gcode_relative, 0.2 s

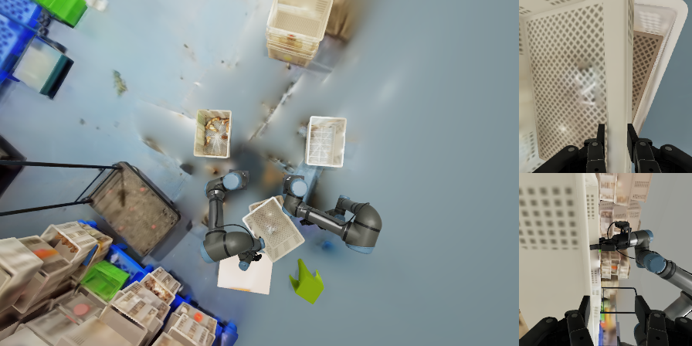R -326 -340 363, -40 92 0, 0 0 100, 56. L -530 16 294, 26 -30 -92, -59 70 -40, 27. Camera 85 6 1641, -1 4 -100, 9 -100 -4

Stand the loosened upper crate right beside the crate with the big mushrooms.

T1 G91 G1 X0.0 Y0.0 Z0.0 A0.0 B0.0 C0.0 S55.9
T2 G91 G1 X-0.3 Y0.2 Z0.3 A0.0 B0.0 C0.0 S0.0
